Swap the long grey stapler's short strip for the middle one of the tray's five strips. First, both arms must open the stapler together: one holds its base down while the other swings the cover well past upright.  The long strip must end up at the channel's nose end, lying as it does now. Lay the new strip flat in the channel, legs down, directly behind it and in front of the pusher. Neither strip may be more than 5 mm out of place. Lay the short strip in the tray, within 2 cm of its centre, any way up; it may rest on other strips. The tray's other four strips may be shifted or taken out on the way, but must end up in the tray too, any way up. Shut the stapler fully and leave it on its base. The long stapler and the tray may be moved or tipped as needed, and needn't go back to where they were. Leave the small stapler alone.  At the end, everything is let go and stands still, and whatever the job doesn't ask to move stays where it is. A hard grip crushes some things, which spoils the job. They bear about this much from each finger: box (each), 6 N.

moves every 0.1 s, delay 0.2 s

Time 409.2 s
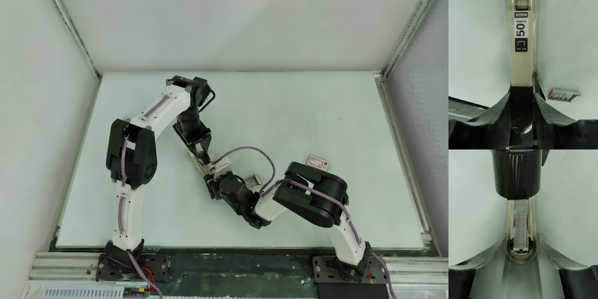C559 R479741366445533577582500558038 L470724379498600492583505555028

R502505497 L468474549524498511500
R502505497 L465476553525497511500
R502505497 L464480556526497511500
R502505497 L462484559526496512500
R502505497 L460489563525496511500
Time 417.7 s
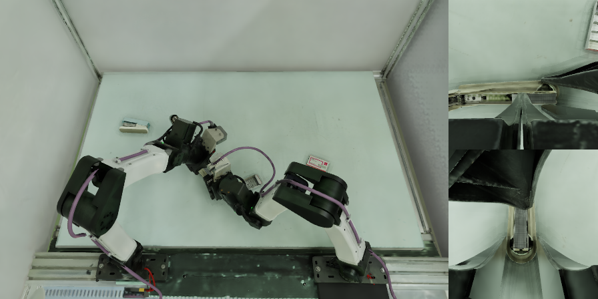C559 R479741366444533576581500559038 L477733374553576538557500418000

R503504498 L496499502
R503504498 L496499502
R503504498 L497499502
R503505498 L498499501
R503504498
R503504498
R503504498
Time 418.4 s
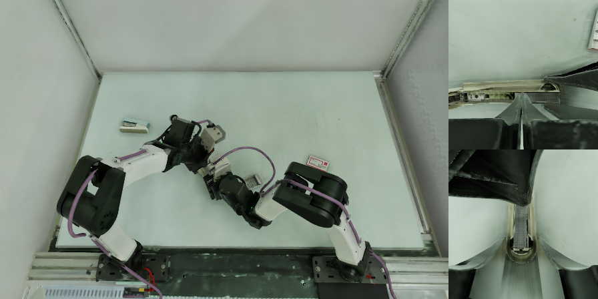C559 R479741366444533576581500559038 L476733374553576538558500419000

R503504498
R503504498
R503505498
R503505499 L500504499499500501504
R503504498 L499508498
R503505498 L499512497497500502500
R503504498 L499515496496500502500
R503504498 L499517498497500502500
R503504498 L499518499498500501500
R503504498 L499513499
R503504498 L498511498
R503504499 L495511500
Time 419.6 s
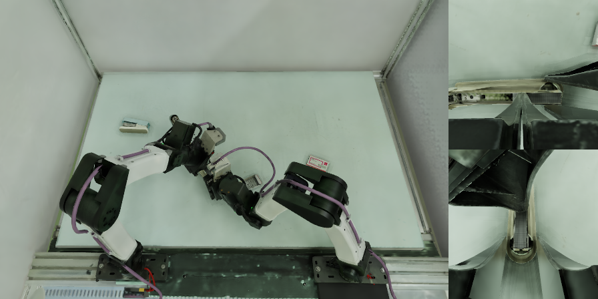C559 R479741366444533576581500559038 L476736374553576537558500419000

R503505498 L492510502497500501500
R503504498 L490510504497500501500
R503504498 L489510504496501502500
R503504498 L491510504496502502500
R503504499 L491510505496502503500
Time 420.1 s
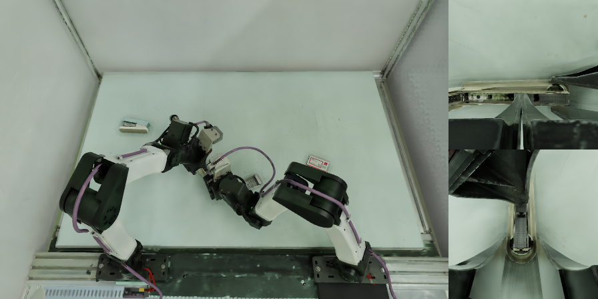C559 R479741366444533576581500559038 L474736376553575539560499420000

R503504498 L490509505496502503500
R503504498 L490509505496502503500
R503504498 L493507502496502503500
R503505498 L497505499496502503500
R503504499 L500503497496503503500
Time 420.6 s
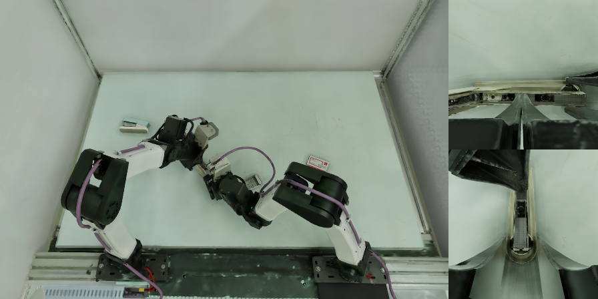C559 R479741366444533576581500559038 L471736380553574540560500420000

R503504498 L501501497497502503500
R503504498 L502499497497502503500
R503505498 L503498498498502503500
R503504499 L504490499500502502500
R503504499 L505483500502502501500
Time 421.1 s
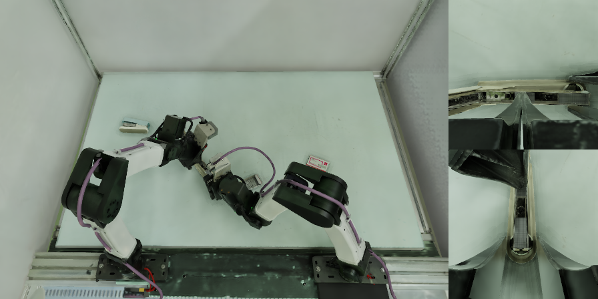C559 R479741366444533576581500559038 L471736380553575539560499420000

R503504498 L506484499504502498500
R503505498 L508485497505502496500
R503504498 L509487497505502495500
R503504498 L508492497504502496500
R503505499 L509493498503502496500
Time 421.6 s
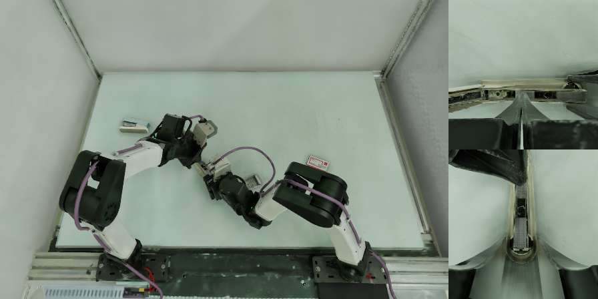C559 R479741366444533576581500559038 L470734380553574541560501420000

R503504498 L509492500502502496500
R503504498 L509492500502502497500
R503504498 L509491499502502497500
R503505498 L509492499502502497500
R503504499 L508493499501502497500
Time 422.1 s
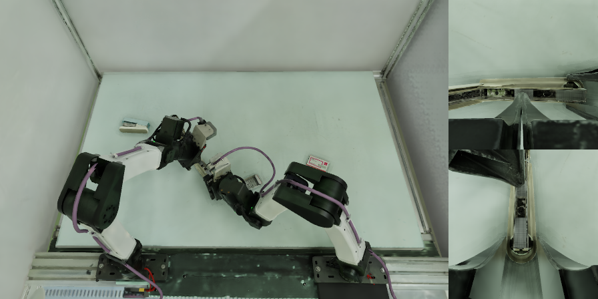C559 R479741366444533576581500559038 L471734380554573542560502420000

R503504499 L505497499
R503505498 L502501499
R503505498
R503504498
R503504499
